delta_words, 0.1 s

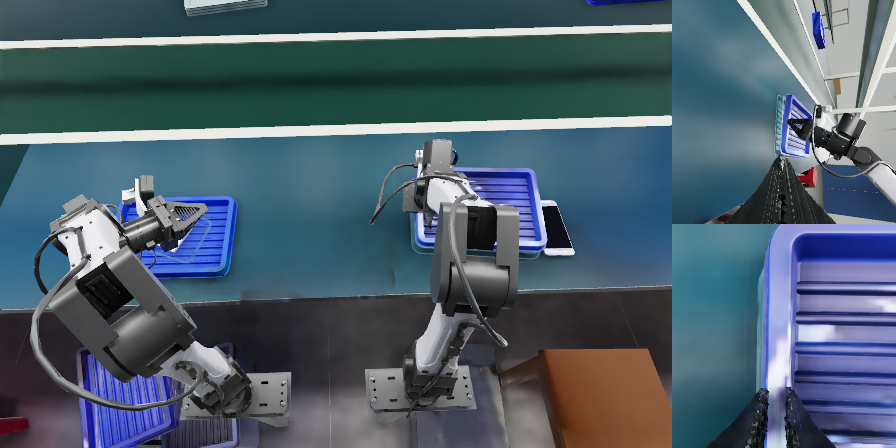R 200 789 521, 5 88 47, 100 -2 -7, 13. L -266 638 405, 71 29 64, 37 -93 0, 0. Camera 846, 0 86 50, 100 1 0

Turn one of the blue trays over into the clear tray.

R left 6 down 4 near 9 tipnear 2 tipleft 1 close 13
